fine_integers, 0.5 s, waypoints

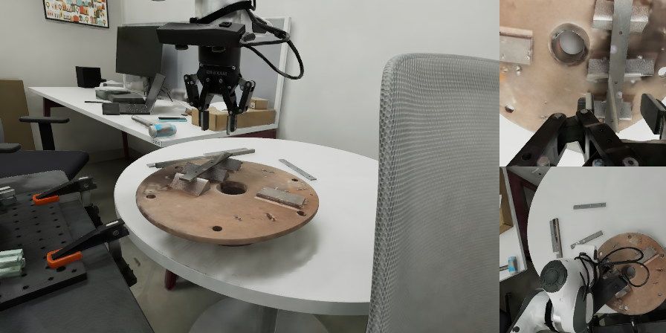R 418 -32 180, 2 1 -100, -57 82 -1, 47. Camera 150 -499 298, 57 75 -34, 81 -58 9
41796,-3226,17975,-9394,29752,18,4679

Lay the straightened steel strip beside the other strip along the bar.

39743,-3579,17944,-9326,30058,118,4633
